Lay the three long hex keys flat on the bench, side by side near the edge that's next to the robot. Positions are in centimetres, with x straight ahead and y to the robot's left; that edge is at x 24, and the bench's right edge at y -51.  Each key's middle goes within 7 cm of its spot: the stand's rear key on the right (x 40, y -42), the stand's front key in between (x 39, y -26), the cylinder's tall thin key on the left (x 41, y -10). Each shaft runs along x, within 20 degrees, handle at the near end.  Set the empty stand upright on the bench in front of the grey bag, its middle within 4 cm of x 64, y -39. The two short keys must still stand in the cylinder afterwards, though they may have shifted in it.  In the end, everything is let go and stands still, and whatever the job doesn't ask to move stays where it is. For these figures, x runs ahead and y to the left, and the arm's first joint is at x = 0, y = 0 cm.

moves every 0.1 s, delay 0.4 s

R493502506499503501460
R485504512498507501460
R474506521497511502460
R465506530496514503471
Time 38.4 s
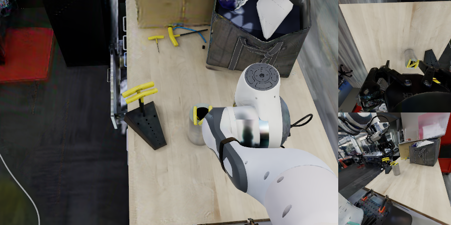C556 R552720385508596526401510494088e544619256

R462507534496516504482
R461508536495517504492
R462509537494518504500
R462508536494517504500
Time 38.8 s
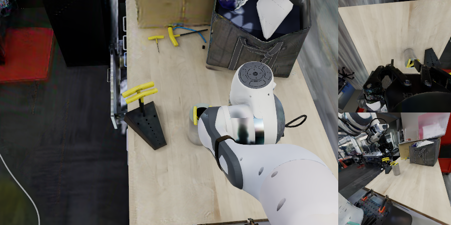C556 R548722387509597524400509500060e544619259

R461508537494517505500
R460508537494518505500
R461507535493518505500
R460507536493518505500
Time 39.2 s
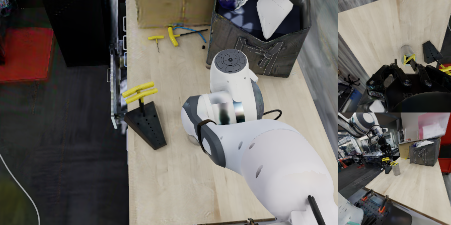C556 R536725397510598520402506517046e541617273

R460507536493518505500
R460507536494518504500
R460508536494518504500
R459508536494518504500
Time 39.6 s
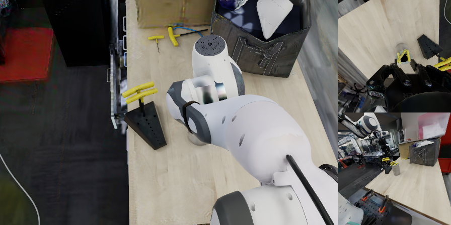C556 R526727406508599514406503533046e539618287

R460508535494517505500
R459507536494518505500
R459507536493518505500
R459507535493518505500
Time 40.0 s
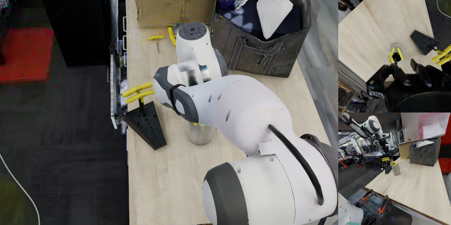C556 R516730414507599510412502547046e537621298

R458507536494518505500
R457507536494518505500
R458507535494517504500
R458507536493518504500
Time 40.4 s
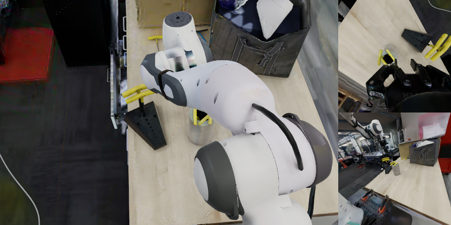C556 R504733424504600504422501562046e534627312

R458507536494518505500
R461507535494517505500
R470505527495513504500
R474503524495511503500
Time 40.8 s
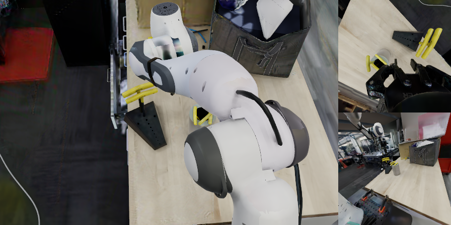C556 R493735433501600500433501574046e530635323

R477501521496510503500
R479500519496509503500
R481500517497508502500
R483499514497507502500
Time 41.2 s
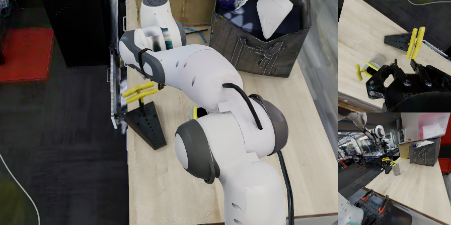C556 R484738440497600496444502583046e527643332

R485499512497506502500
R487498510497506502500
R488498510497506502500
R489498509498505501500
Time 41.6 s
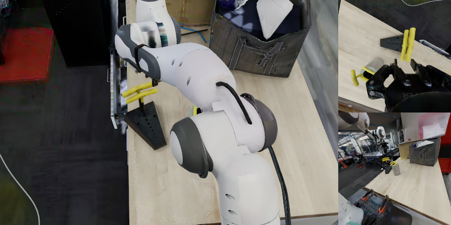C556 R480739444495600495449502586046e525650337

R489499508498505501500
R491498506498504501500
R493497504498503501500
R495497502498502501500
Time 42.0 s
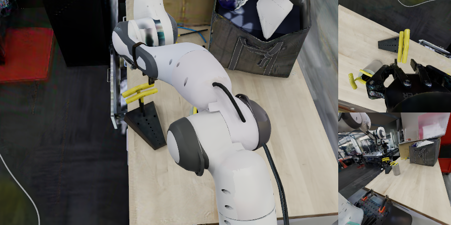C556 R477740447494600494453503588046e523653339

R497496501
R497496500
R497496500
R497497500
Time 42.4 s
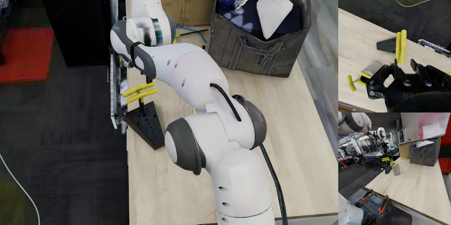C556 R476740448494600494455503589046e522656341

R498498501
hold
hold
hold
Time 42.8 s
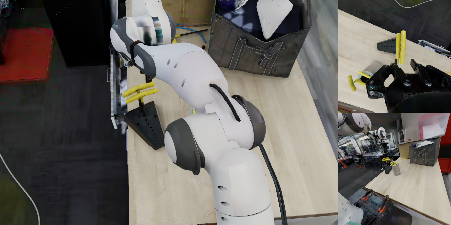C556 R475739448493600493455504589046e522657341

hold
hold
hold
R499509498
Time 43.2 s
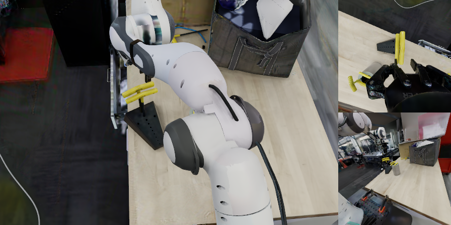C556 R475739448493599492456504590046e521658342

R499519498
R499519498
R498523498
R497522499501500501500
R497521500
R498516500
R498514500
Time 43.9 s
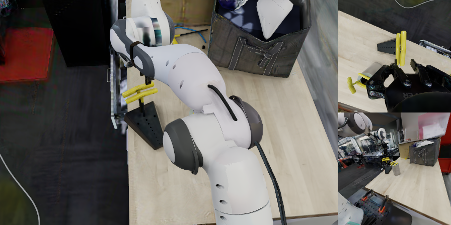C556 R475743448494599491456506590046e521659342

R499512500503499502500
R498512500503499502500
R499512499
R499512499
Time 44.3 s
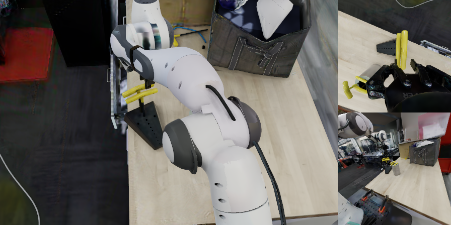C556 R474748447493599490456506590046e521661343

R500512499
R500510499
R500507500
R500505500
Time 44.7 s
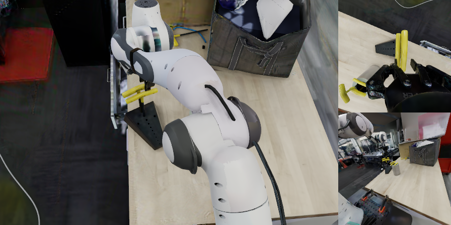C556 R474751447493599490456506590046e521661343

R500503500
R500503500
R500503500
R500502499
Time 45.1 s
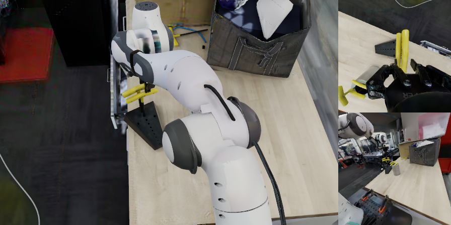C556 R474753447493599490456506590046e521661343

R501500498
R501497497
R502496497
R502496497
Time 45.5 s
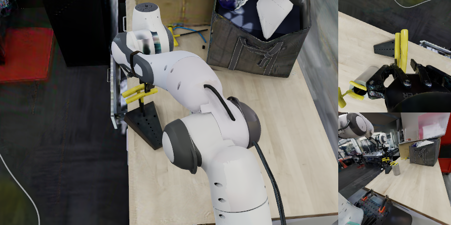C556 R473754448492599492456504590046e521661343

R502497498
R501499500
hold
R499502501
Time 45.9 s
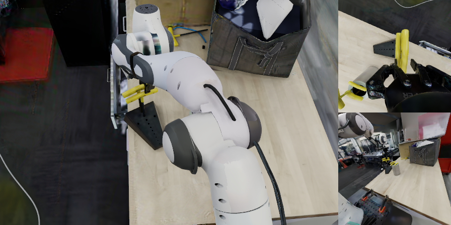C556 R473754448492599492455503589046e521660343

R499502501
R499501501
R499501501
R499501501
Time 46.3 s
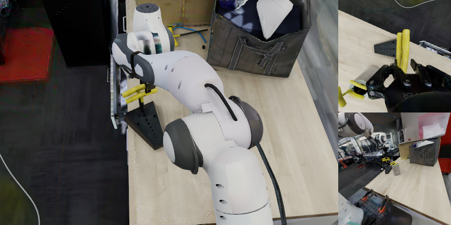C556 R474753447492599492455503589046e521659342

R499501501499500500460
R499501501499500500460
R499501501499500500460
R499501501500500500467
R499501501500500500478
R499501501500500500481
R499501501500500500482
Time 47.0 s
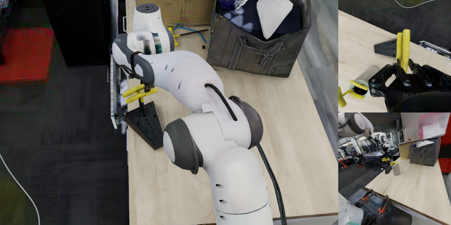C556 R474753447492599492455503589023e521659342

R499501501500500500481
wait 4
R499491501
R499481501
R499460501
R500439500
R500446500
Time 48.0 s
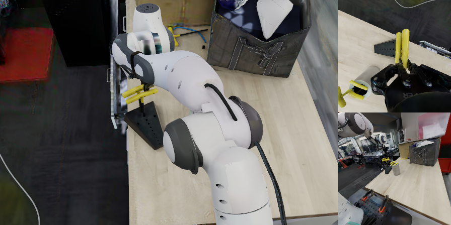C556 R474753447492599492455503589019e521659342

R501459498
R502476496
R502488494
R503491493
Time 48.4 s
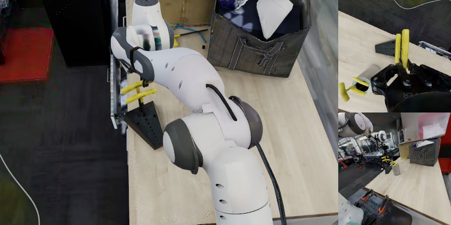C556 R473746448492599492455504589019e521659342

R503491494
R502491494
R502492495
R502494496
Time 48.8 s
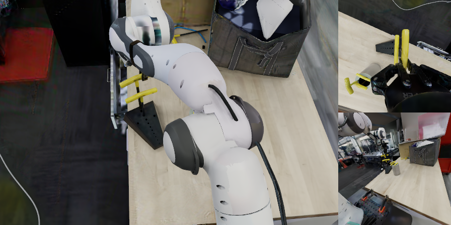C556 R473740449491599493454502589019e521658342

R502497497
R502500497
R501502498
R501503499
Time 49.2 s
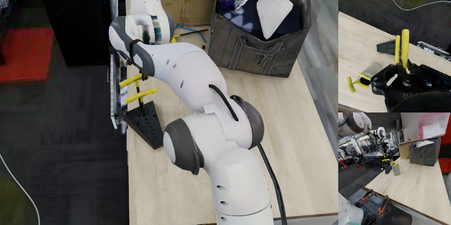C556 R473738448491599492454503589019e521657341

R501502500
hold
hold
R499499502
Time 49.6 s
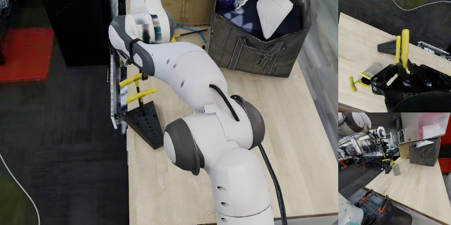C556 R473738447492599492455504589019e522657341

R498500502
R498500502
R499501502
R499501502
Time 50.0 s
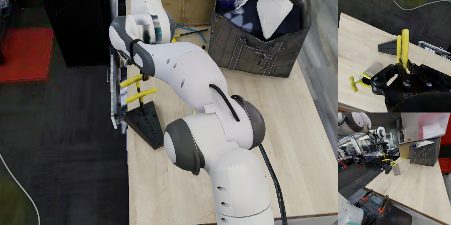C556 R474738447492599491455504589019e522656341

R499501502
hold
hold
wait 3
R508499506502501501490
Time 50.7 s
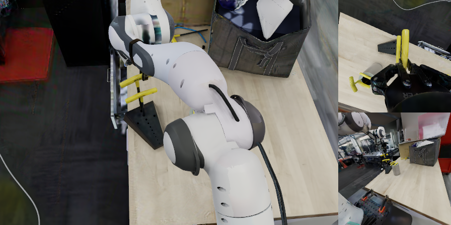C556 R474738447492599492455504589019e522656340

R515498511504502501490
R527496517508503502490
R536494520510503503490
R537493516509502503490
R542492509509502503490
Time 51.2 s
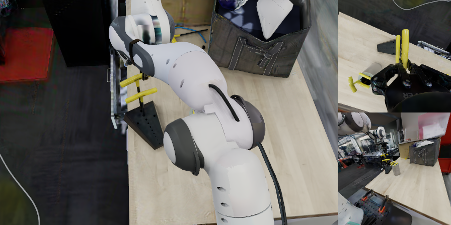C556 R474738448492599493456502590019e522656340

R544492504509501503490
R539492499509500502490
R541493491508499502490
R542493485508499502490
